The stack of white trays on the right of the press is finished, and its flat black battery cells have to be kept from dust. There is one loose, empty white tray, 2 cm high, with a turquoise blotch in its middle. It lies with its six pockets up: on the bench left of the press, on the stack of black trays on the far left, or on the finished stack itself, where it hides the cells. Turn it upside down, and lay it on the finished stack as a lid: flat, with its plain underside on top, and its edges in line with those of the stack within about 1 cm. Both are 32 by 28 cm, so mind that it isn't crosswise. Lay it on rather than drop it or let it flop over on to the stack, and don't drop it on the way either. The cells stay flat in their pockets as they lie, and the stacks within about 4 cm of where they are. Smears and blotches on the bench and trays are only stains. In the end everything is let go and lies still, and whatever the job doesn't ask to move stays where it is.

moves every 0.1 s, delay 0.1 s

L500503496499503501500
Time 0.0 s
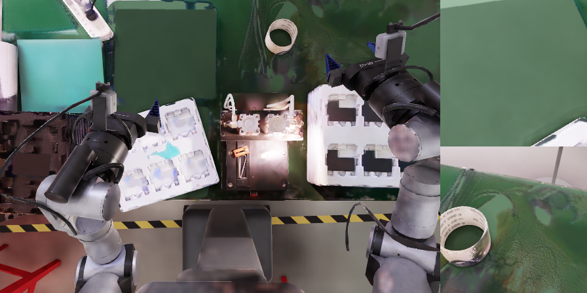C588 R580654318477556580596500527104e599635202 L452659290514560578599499483104e437652184

L500506492498507502500
L497514482496515504500e458490487
L496520474494521505500e448485483
L491528467492526508500
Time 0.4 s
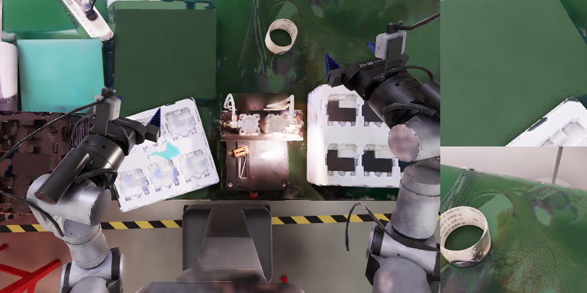C588 R580654318477556580596500527104e599635202 L453662285525564573594501466104e428650181

L493529464492529508500
L491531462491530508500
L492531462491530508500
L492530464492529508500
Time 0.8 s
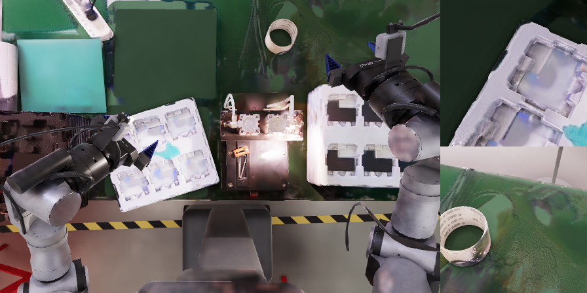C588 R580654318477556580596500527104e599635202 L451674270545575549570505429104e411642177

L494528465492528507500
L496523472493522506500
L497518478494517505500
L499512485496512503500
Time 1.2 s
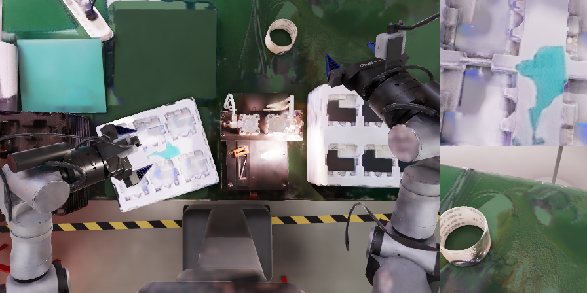C588 R580654318477556580596500527104e599635202 L450684257550583523539502408104e404636178

L498508491497508502500
L499503496499504501500e492492503
L500501498e493493501
hold
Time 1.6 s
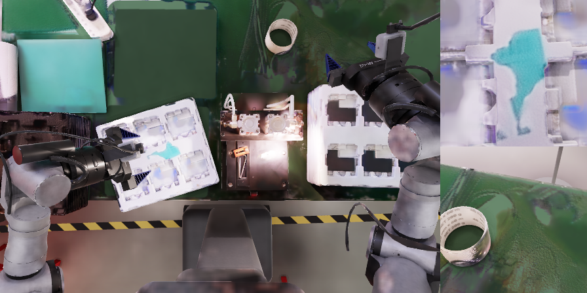C588 R580654318477556580596500527104e599635202 L449686254550585516530500405104e401634180

hold
hold
hold
L505506501
L509513503
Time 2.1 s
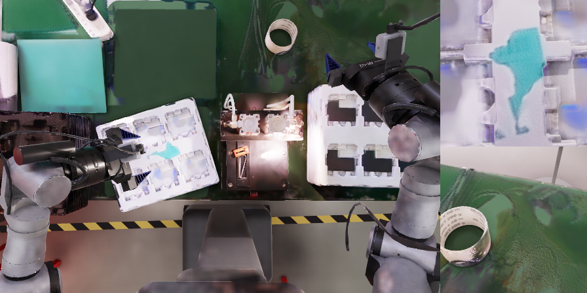C588 R580654318477556580596500527104e599635202 L449687253550585516530500405104e401634180

L516523505
L520529507
L518523504e504503508
L511514503e497497507
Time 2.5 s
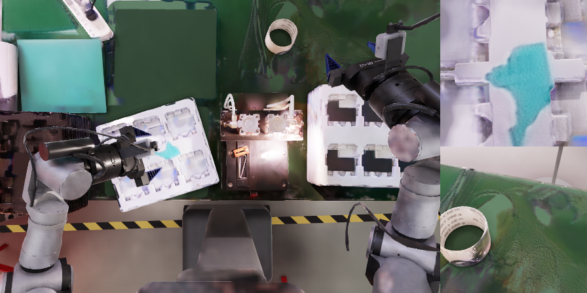C588 R580654318477556580596500527104e599635202 L456695255550585516530500405104e405637182

L503507502
L501503501
hold
hold
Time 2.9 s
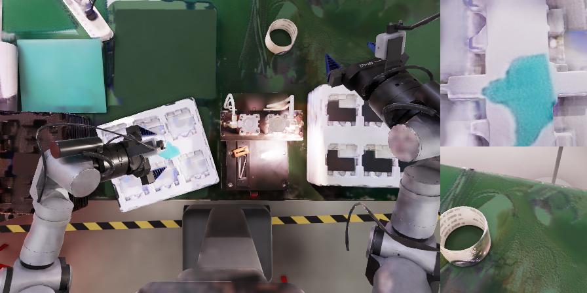C588 R580654318477556580596500527104e599635202 L458698256551585516530500404104e404637183

hold
L499505501
L499509500
L500510499
L500509499e495495502
L500505499499499500460e494494502
